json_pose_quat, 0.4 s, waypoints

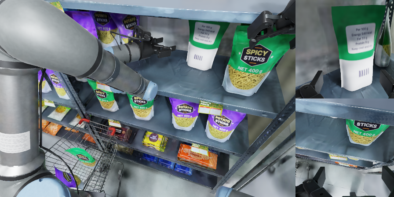R 371 -231 324, 48 0 -88, -1 -100 0, 88. L 647 27 172, 63 -76 -14, -77 -64 0, 88. Camera -39 15 559, 66 13 -74, 12 -99 -6
{"right": {"position": [0.371, -0.231, 0.324], "rotation": [0.001, 0.969, -0.005, 0.248], "gripper": 0.088}, "left": {"position": [0.647, 0.027, 0.172], "rotation": [0.280, 0.685, -0.320, 0.591], "gripper": 0.088}}

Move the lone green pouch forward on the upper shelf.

{"left": {"position": [0.720, -0.040, 0.166], "rotation": [0.403, 0.598, -0.462, 0.517]}}
